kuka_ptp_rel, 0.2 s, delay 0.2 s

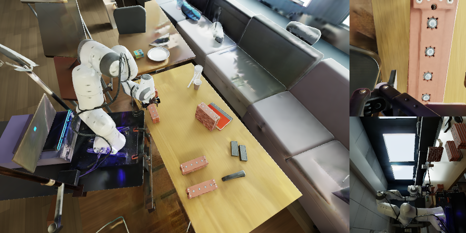R joints 44 17 3 -153 -7 168 125, 267 297 106, -2 -1 -100, 95 30 -2, 89. Camera 379 -481 1173, 6 53 -84, 100 -10 1

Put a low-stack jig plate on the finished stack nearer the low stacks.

PTP_REL {A1 0.30, A2 0.64, A3 -0.19, A4 0.21, A5 0.17, A6 0.44, A7 0.00}
GRIP(89.2)
